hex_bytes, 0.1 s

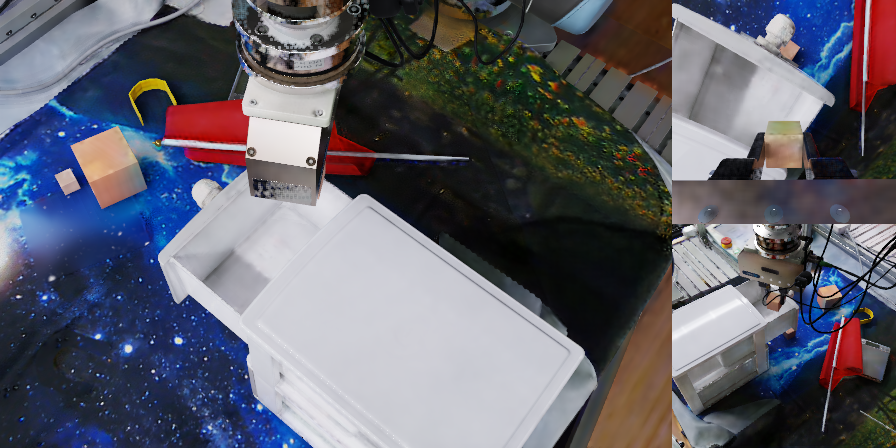R -11 525 354, 0 100 0, 18 0 98, 30. Camera 754, 3 87 49, 100 -4 0

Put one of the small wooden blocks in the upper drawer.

8017D983D7FD7FF8A2D56
